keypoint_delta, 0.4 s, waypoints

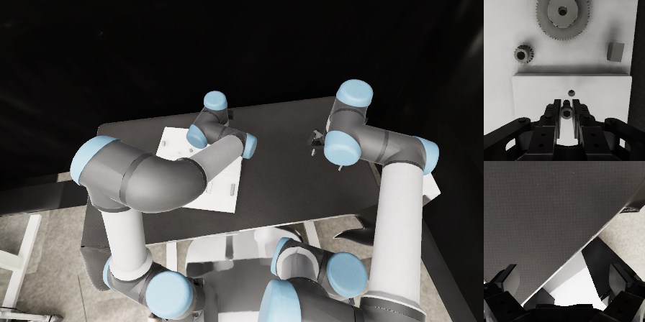R 251 779 469, 1 100 -1, 80 -1 -60, 85. L -104 1007 667, 0 100 -1, 99 0 -13, 11. Camera 1085, -2 86 51, 100 2 0

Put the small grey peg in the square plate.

L363516443482497472505497469
